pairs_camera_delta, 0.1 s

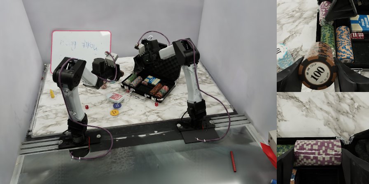R -5 -163 1548, -73 11 67, 54 -52 66, 66. L -121 -115 1400, 52 -39 76, 85 33 -42, 40. Camera 928, 0 -78 -63

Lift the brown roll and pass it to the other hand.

R: position x=+1 y=+15 z=+9 rotation rx=-1.3 ry=+1.0 rz=-1.2 grip=-40 | L: rotation rx=+0.0 ry=-0.1 rz=-0.1 grip=-40
